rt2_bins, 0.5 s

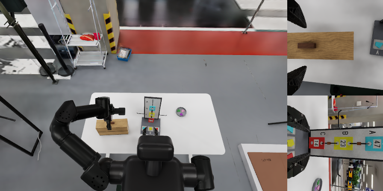R 404 -1 103, 98 -5 -17, -5 -100 1, 58. L 399 309 158, -1 0 -100, -100 -9 1, 95. Camera -123 37 1324, 57 2 -82, 4 -100 0

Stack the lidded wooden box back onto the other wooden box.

0 128 128 128 128 128 128 100 128 128 163 128 128 128 1
